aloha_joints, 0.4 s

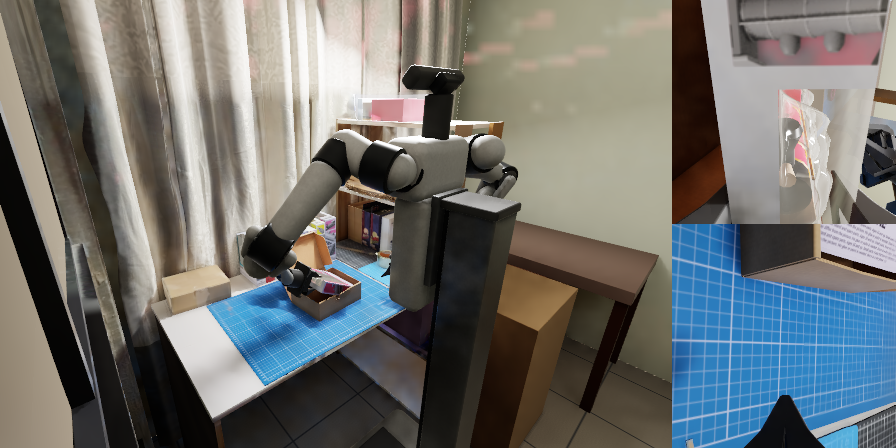R joints 17 84 -46 -130 -36 11 13, 250 -170 88, 63 45 -63, 70 0 71, 0. L joints -12 51 -39 -94 91 51 -21, 339 75 115, 3 -88 -47, 1 -47 88, 38. Camera -440 664 679, 71 -62 -34, -66 -76 0
[-0.212, 0.885, -0.679, -1.636, 1.581, 0.889, -0.367, 0.42, 0.289, 1.467, -0.806, -2.263, -0.627, 0.198, 0.222, 0.00]

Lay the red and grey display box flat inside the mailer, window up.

[-0.197, 0.811, -0.675, -1.561, 1.511, 0.891, -0.408, 0.57, 0.289, 1.467, -0.806, -2.263, -0.627, 0.198, 0.222, 0.00]
